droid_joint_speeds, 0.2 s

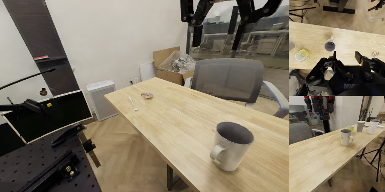R joints -1 -20 -11 -147 1 131 -16, 424 -79 355, 7 7 -99, -6 100 6, 64. Camera 179 -175 385, 53 70 -47, 76 -64 -10

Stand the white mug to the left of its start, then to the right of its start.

[0.01, 0.29, 0.02, 0.06, -0.05, 0.20, 0.08, 0.28]
